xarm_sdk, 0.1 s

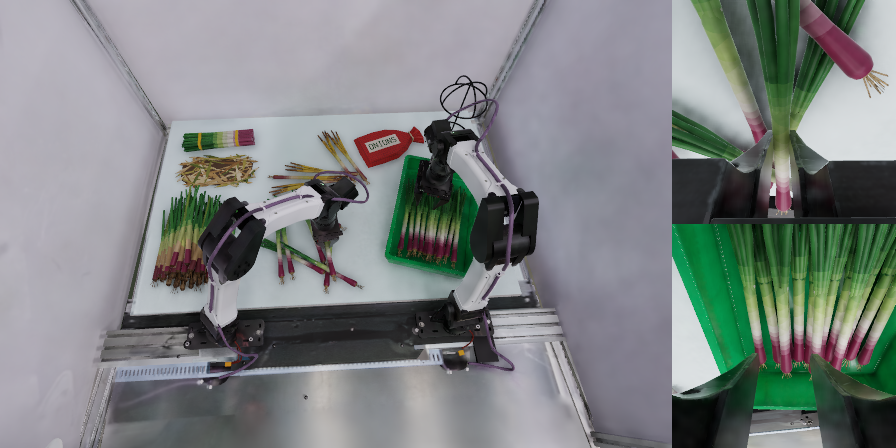R 322 -261 114, 12 -2 -99, -29 -96 -2, 42. L 243 31 38, 15 5 -99, 16 -99 -2, 13. Camera -169 13 963, 45 -1 -89, -5 -100 -1
right.set_servo_cartesian([322.0, -261.1, 113.7, -179.1, -7.2, -17.2])
right.set_gripper_position(416)
left.set_servo_cartesian([242.8, 30.7, 38.3, -178.8, -9.1, 9.0])
left.set_gripper_position(127)

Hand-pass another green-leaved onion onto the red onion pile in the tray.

right.set_servo_cartesian([307.1, -228.9, 132.5, -166.9, -7.0, -15.7])
left.set_servo_cartesian([240.0, 27.7, 78.1, -181.2, -9.6, 9.0])
left.set_gripper_position(110)
